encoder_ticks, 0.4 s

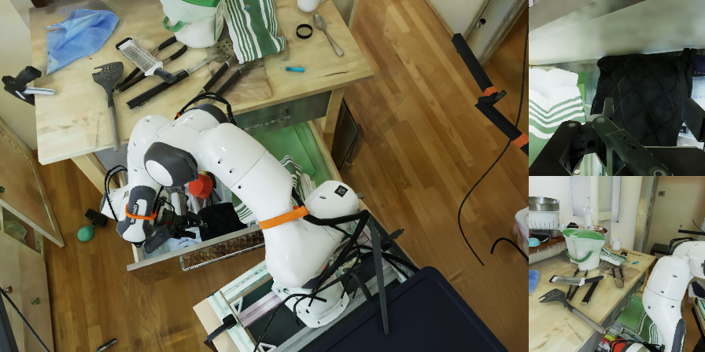R joints 19 64 15 -101 -32 112 80, 330 168 -309, -45 -59 -67, 18 67 -72, 68. Camera -179 247 1040, 37 -25 -89, -55 -83 0
2266,2778,2215,897,1681,3324,2954,68

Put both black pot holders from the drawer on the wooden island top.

2282,2867,2188,961,1667,3367,2951,68
